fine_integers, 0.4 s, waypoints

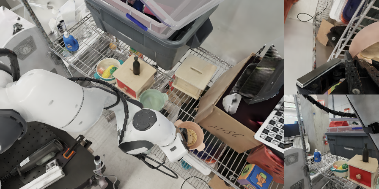R 611 -475 60, 28 -42 -86, 92 38 11, 5. Camera 365 -455 891, 34 30 -89, 64 -77 -1
61144,-47461,5962,14963,21705,-2693,471

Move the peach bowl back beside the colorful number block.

60502,-59247,6865,14979,21574,-2583,38
